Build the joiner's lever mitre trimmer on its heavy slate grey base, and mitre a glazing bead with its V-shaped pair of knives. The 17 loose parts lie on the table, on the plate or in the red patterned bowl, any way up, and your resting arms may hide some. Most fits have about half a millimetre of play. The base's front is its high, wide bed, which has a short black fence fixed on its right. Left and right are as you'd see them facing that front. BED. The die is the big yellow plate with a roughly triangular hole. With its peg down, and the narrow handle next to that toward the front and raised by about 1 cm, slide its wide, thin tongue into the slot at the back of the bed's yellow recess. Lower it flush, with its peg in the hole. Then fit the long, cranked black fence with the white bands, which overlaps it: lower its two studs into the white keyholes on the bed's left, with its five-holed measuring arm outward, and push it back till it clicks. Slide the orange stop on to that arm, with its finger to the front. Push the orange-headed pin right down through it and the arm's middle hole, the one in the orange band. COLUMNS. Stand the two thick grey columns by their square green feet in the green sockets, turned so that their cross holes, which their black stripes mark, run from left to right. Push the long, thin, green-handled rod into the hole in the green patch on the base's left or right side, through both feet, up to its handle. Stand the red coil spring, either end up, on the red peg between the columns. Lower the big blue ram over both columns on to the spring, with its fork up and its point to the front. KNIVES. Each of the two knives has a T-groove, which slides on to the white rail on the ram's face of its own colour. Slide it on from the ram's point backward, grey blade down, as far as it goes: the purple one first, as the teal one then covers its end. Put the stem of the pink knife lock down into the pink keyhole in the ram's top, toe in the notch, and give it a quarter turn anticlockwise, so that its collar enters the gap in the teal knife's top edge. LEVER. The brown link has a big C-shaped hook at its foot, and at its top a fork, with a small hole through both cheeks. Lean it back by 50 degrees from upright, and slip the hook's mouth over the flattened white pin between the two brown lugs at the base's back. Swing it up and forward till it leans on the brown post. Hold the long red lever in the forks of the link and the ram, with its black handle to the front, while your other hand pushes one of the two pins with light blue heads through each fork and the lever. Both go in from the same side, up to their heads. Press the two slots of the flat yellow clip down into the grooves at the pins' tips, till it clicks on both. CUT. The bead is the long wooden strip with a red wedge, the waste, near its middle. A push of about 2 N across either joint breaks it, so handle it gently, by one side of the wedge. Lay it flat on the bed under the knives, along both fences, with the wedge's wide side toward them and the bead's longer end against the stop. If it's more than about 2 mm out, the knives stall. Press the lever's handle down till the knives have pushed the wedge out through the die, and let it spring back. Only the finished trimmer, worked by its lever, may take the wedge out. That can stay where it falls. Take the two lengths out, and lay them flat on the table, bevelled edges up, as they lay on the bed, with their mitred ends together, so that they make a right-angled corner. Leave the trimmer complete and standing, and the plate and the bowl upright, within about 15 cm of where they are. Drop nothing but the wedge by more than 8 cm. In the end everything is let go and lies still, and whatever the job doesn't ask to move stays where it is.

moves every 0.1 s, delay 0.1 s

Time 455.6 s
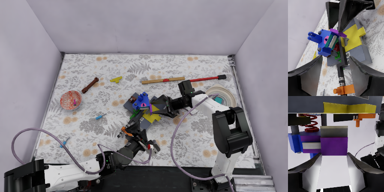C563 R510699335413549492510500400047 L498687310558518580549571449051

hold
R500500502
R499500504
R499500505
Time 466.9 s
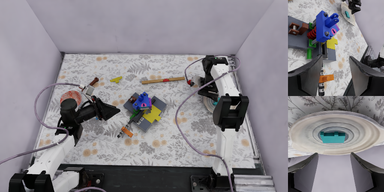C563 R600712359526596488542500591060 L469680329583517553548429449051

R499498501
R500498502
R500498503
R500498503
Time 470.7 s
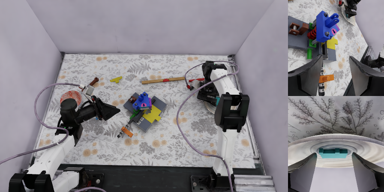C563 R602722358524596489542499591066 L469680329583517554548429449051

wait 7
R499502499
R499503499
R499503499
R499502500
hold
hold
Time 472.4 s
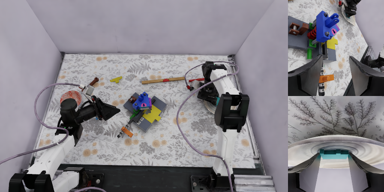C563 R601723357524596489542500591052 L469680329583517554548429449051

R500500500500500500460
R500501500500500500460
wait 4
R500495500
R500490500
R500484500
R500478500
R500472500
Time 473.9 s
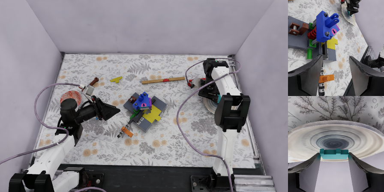C563 R602717359524596490542499591052 L469680329583517554548429449051

R492466495500499499490
R485467495502500499490
R481469494503501498490
R469466495507501498490
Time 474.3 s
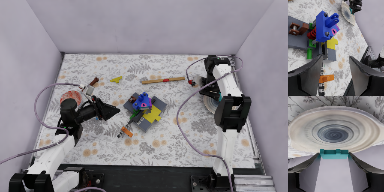C563 R601711358525596490541499591052 L469680329583517554548429449051

R462462497511502497490
R457462497515503497490
R456465497517505496490
R464472499517506496490
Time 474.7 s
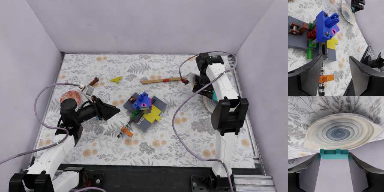C563 R589704358526597498540492591052 L469680329583517554548429449051

R464477502519507497490
R464480503522508498490
R467481503521508499490
R462479504525508501490
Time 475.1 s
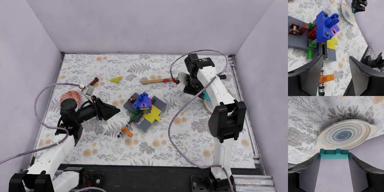C563 R577700356528596509542480588052 L469680329583517554548429449051

R460478506528509503490
R469482505524508503490
R466482506526509505490
R463483506528510507490
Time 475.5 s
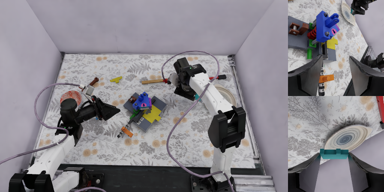C563 R565697355527593525545465582052 L469680329583517554548429449051

R472486505523509506490
R467484504525509508490
R464483506527509511490
R462485501529510513490
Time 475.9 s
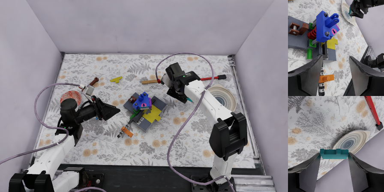C563 R555696354524589539551454573052 L469680329583517554548429449051

R457484499531510516490
R456482500532510519490
R459482501532511521490
R462482501530512523490
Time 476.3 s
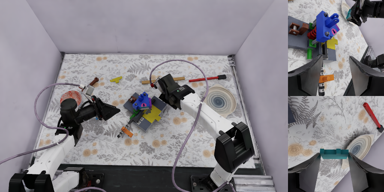C563 R544696349517582555559447561052 L469680329583517554548429449051

R463482501529512524490
R465482500528511525490
R467482499526511525490
R471481499524510525490
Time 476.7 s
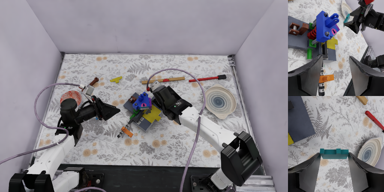C563 R535697345508571570571447546052 L469680329583517554548429449051

R473480501523510525490
R477480501521509524490
R479480500519509523490
R480481500518508523490
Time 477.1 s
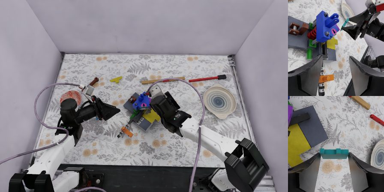C563 R528697341501561579581453536052 L469680329583517554548429449051

R481481500517508522490
R482481499516508522490
R483481499516507522490
R485481499515507522490
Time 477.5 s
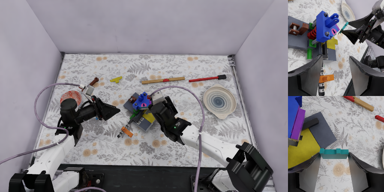C563 R524697338495553584588462529052 L469680329583517554548429449051

R486481499514507522490
R487480500514507521490
R487481500513507521490
R489482500513507520490
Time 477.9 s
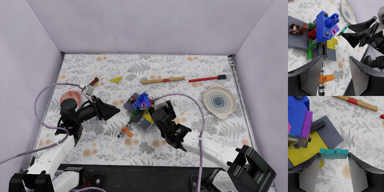C563 R522698336491546588593472523052 L469680329583517554548429449051

R490482501512506520490
R490482502511506520490
R490482502511506520490
R491483503511506519490
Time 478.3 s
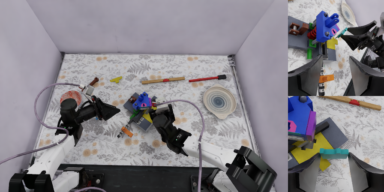C563 R520698334489540591596481520052 L469680329583517554548429449051

R491484504510506518490
R492486506509507516490
R492487508508507515490
R491491508507506512490
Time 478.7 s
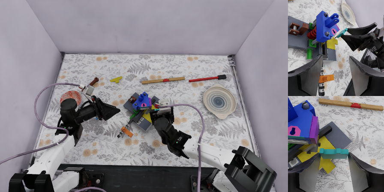C563 R519697334488533594598491516052 L469680329583517554548429449051

R490496508506505509490
R489498507504504507490
R487496506504504506490
R489492505504503506490
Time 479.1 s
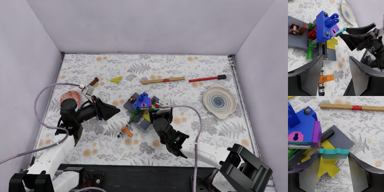C563 R518698335489531594599495513052 L469680329583517554548429449051

R487489506505503506490
R486486507505503506490
R486486508505503506490
R488486508505503507490
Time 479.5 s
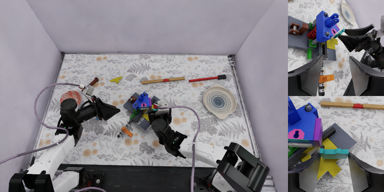C563 R516699335489531594599494513052 L469680329583517554548429449051

R490486507504503506490
R492487507504503506490
R492487507504503506490
R492488506504503506490
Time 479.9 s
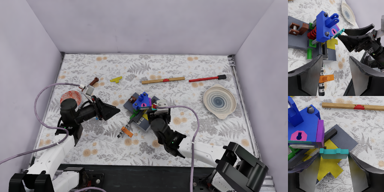C563 R515698335489531595599495513052 L469680329583517554548429449051

R493489505504503505490
R495492503503502504490
R497495502502501502490
R499498501
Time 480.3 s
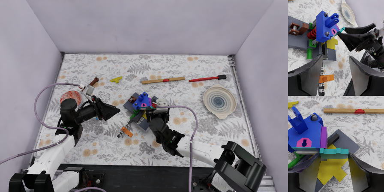C563 R514696337490527596599499511052 L469680329583517554548429449051

hold
hold
hold
hold
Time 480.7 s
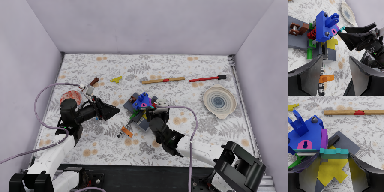C563 R514695337490526596599499510052 L469680329583517554548429449051

R500501499500499501490
R499502498
R499502498
R500502498
R500503498
R500503498
R500503498
R500503498
R500503498
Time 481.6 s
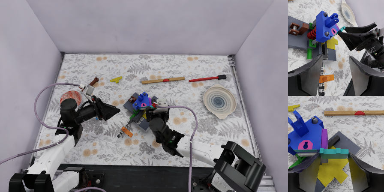C563 R513695337490525596599500510052 L469680329583517554548429449051

R500503498
R499503499
R499503499
R499503500
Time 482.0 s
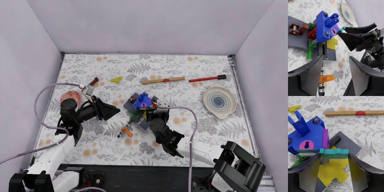C563 R513695337490525596599501511052 L469680329583517554548429449051

R499503500
R499502501
hold
R498501501
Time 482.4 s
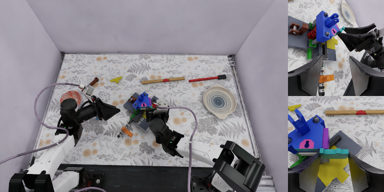C563 R513696337489525596599501511052 L469680329583517554548429449051

R498500501
R497499501
R497498501
R496498501
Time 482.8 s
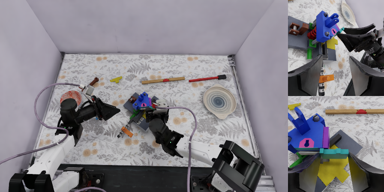C563 R513696337489526596599501511052 L469680329583517554548429449051

R496497501
R496497502
R496496502
R495495502
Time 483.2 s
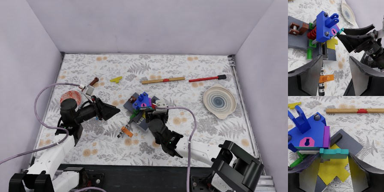C563 R512697336489526596599500511052 L469680329583517554548429449051

R495495502
R494494502
R494493503
R494493503
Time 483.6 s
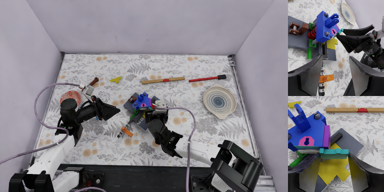C563 R512697336489527596599500511052 L469680329583517554548429449051

R493492503
R493493502
R493493502
R493493502
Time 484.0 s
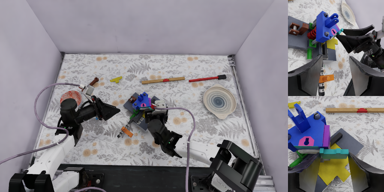C563 R512697336490526596599500511052 L469680329583517554548429449051

R493493503
R493493503
R494493502
R494494501
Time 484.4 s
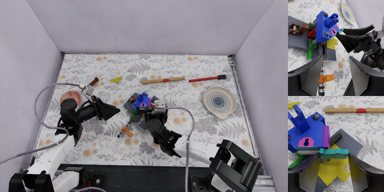C563 R512697337491526596600499509052 L469680329583517554548429449051

R494495500500498502490
R495495500501498503490
R495495500501499503490
R496495500501499503490
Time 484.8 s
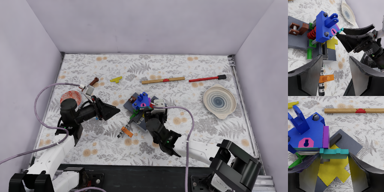C563 R512697337492527596600498509052 L469680329583517554548429449051

R496495500501499503490
R496495500501499503490
R496495500501499503490
R496495500501499503490
R496496500501499503490
R498495501
R501495502501499502490
R502494502
R502494502500499501490
R503494502
R504494502
R505494502
R506494502500499500490
R506494502
R506494502
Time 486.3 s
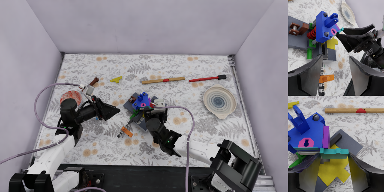C563 R512697337491527596600498510052 L469680329583517554548429449051

R506494502
R506494502
R506495502
R506498501
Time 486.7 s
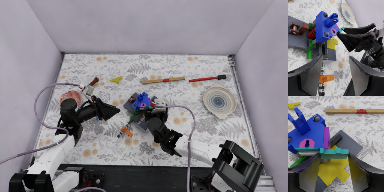C563 R511695337489527596599500512052 L469680329583517554548429449051

R508502502500502497490
R508502501500503497490
R508502501500503497490
R507502500500503497490
R507502500500503497490
R507502500500503498490
R507502500500503498490
R506502500500502498490
R506502500500502498490
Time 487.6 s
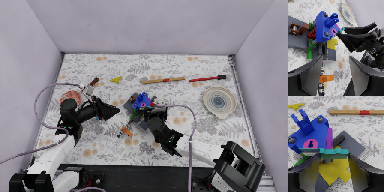C563 R511695337487527595599501513052 L469680329583517554548429449051

R506502500
R505502500
R504501500
R501503500
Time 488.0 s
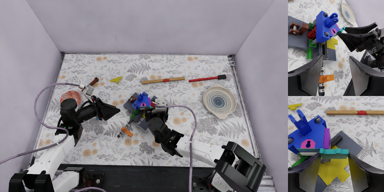C563 R512694337489526596599500511052 L469680329583517554548429449051

R499506500
R498508500
R498508500
R498508500
R498508500
R498507499
R498507499
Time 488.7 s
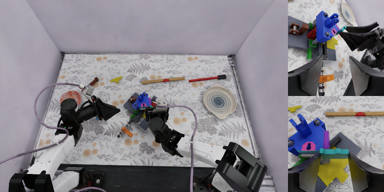C563 R512693337490526596599500511052 L469680329583517554548429449051

R499505499
R499504499
hold
hold
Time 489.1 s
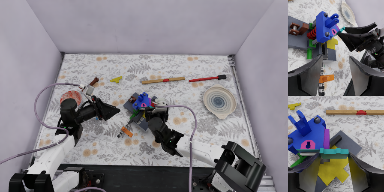C563 R512695337489527596599499512052 L469680329583517554548429449051

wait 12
R500500501501501501490
hold
R501501501
hold
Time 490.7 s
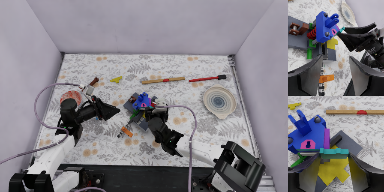C563 R512695337489527596599500512052 L469680329583517554548429449051

R502500501501501501490
R501500501
R501501501501501502490
R499500500
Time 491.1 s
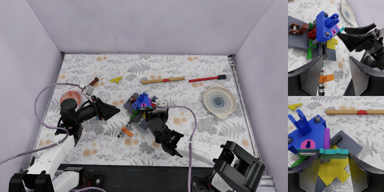C563 R512695337489526596599500512052 L469680329583517554548429449051

R497500498501499501490
R497499498
R498499499
hold
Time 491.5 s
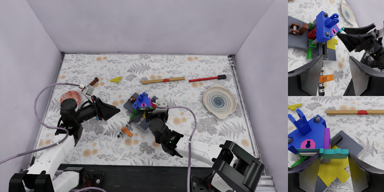C563 R512696337488526596599501512052 L469680329583517554548429449051

hold
R498499500
R498499500
R497499500
R497499500
R496498500
R496498499
R496498500
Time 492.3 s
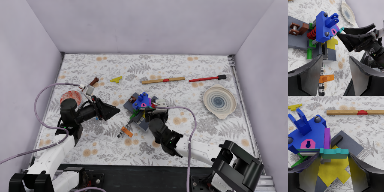C563 R512696337489525596599501511052 L469680329583517554548429449051

R495498500
R495498500
R495498500
R496498500
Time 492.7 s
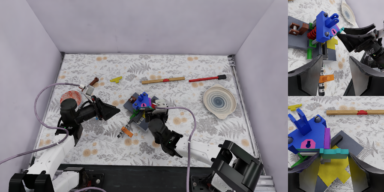C563 R512696337489525596599501511052 L469680329583517554548429449051

R496498500
R496498500
R496498500
R497499500
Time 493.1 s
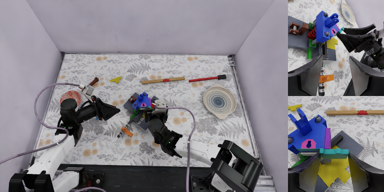C563 R511696337489525596599501511052 L469680329583517554548429449051

hold
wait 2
R498500500
R496500500
R494499499499500500490
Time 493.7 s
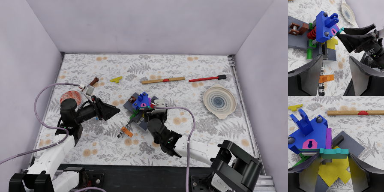C563 R511696337489525596599501511052 L469680329583517554548429449051

R493499499
R493500499
R495501499
R496500499
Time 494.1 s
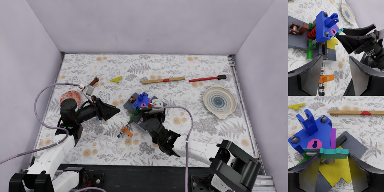C563 R508695337488526596599500513052 L469680329583517554548429449051

R497500499500502500490
R497500500
R496500500
R497500500
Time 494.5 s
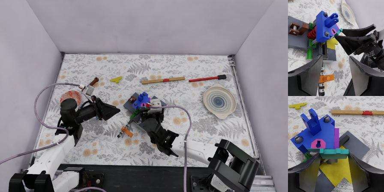C563 R507695336488526596599499513052 L469680329583517554548429449051

hold
hold
hold
hold
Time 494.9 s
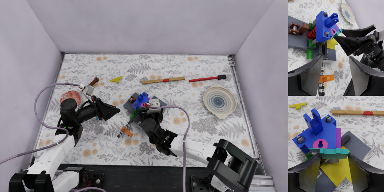C563 R506695336488526596599499513052 L469680329583517554548429449051

R499500500500502501514
R497500500500502501506
R495500499500502500505
R496501498
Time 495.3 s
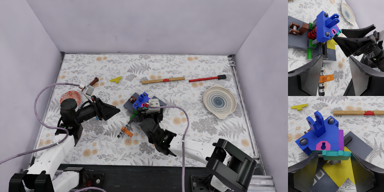C563 R504695337488526596599501512059 L469680329583517554548429449051

R498502497
R499503498
R499503498500502498500
R499504498500502498500
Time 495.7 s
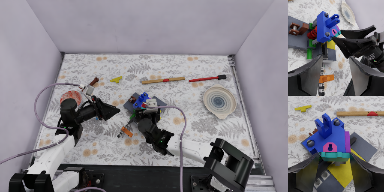C563 R502694337488526596599502512057 L469680329583517554548429449051

R499504497500502497500
R498503497
R496503496499500499500
R495502496499498500500
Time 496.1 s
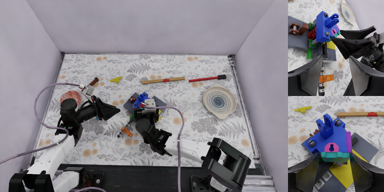C563 R501694337490525596599501510057 L469680329583517554548429449051

R495503496
R495503496
R496503496
R496503496
R496503496
R496503496
R496502496
R497502497
R497502497
R497502497
R498502497
R498502497
R498502498
R498502498
R502500496500499500508 L495497509499497502464
R505498494500500500508 L490495517497493504464
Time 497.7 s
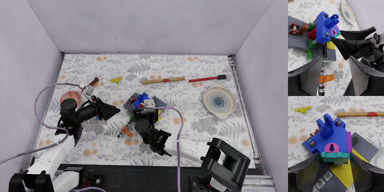C563 R500694336490525596599501510058 L469680329583518554548429449046

R507496489500500500506 L482496529495488507473
R510494486 L475500538494484510500
R510490485 L469510541492482513500
R511487487501503499500 L466518540489481515500
